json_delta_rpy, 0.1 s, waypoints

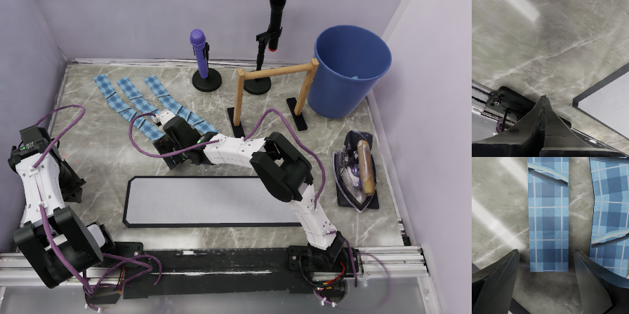R 328 147 22, 49 51 -71, 72 -69 -1, 65. L 134 388 92, 11 11 -99, 69 -72 0, 0. Camera -217 -6 980, 49 -4 -87, 1 -100 6

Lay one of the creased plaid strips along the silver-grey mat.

{"right": {"position": {"x": -1.1, "y": -3.9, "z": -7.5}, "rotation": {"roll": -0.3, "pitch": -0.8, "yaw": -0.1}}, "left": {"position": {"x": -0.4, "y": -0.3, "z": 0.1}, "rotation": {"roll": 0.0, "pitch": -0.2, "yaw": -0.4}}}
